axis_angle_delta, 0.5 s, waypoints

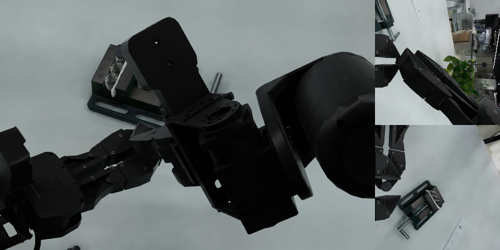R 470 30 196, 48 40 -78, 67 -74 4, 28. L 460 37 157, 64 -72 -27, -75 -66 -1, 11. Camera 165 -36 772, 47 5 -88, 10 -99 0

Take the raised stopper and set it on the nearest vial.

right position: -0.1 0.0 -0.4; rotation: 0.28 0.80 0.53 0.1; gripper: 2.3
left rotation: -0.46 0.77 0.45 0.1; gripper: 0.0
